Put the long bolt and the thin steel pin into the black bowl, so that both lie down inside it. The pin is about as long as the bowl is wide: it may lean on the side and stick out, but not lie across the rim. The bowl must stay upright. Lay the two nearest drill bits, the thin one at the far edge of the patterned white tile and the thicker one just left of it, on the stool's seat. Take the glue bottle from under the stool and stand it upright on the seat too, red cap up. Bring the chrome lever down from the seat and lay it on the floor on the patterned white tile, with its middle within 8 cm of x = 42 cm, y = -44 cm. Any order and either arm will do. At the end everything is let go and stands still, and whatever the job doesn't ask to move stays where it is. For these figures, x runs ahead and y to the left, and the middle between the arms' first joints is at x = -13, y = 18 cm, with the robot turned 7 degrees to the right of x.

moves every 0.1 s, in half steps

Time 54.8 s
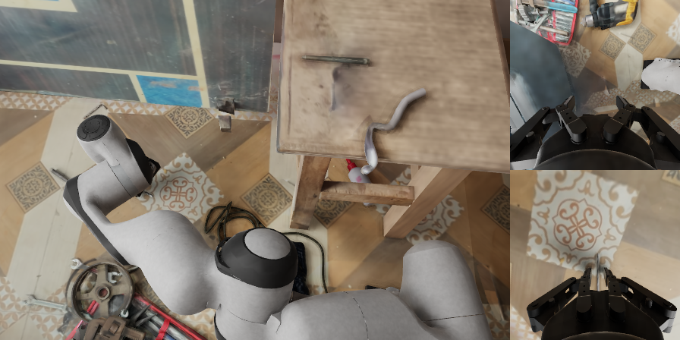C566 R421762348502600499451500413026e500662268 L468686143496600498597503474085e586604115

R483508507
R483508507
R483506507
R485506508
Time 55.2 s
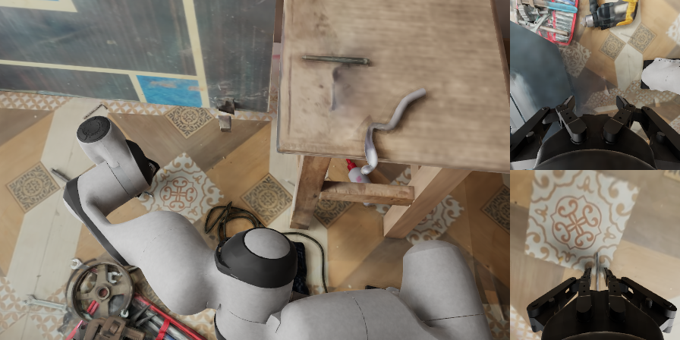C566 R420762348501600500451500413026e500663268 L468686143496600498597503474085e586604115

R491506507
R495504507
R497504504
R500504502
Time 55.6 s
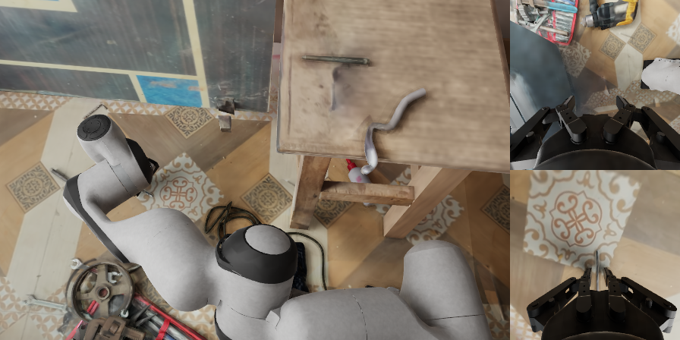C566 R419762349500600500452500413026e500663269 L468686143496600498597503474085e586604115

hold
hold
R500504500500502498474
R500504500500502498474
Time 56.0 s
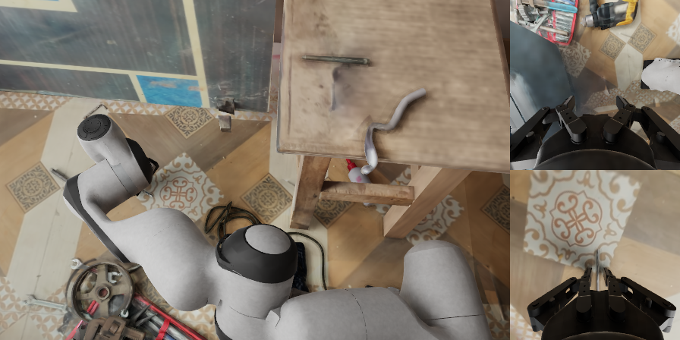C566 R419762350500600500451500413017e500663269 L468686143496600498597503474085e586604115

R500504500500502498476
R499506494500502498491
R501506492500500498495
R505506495500500498495
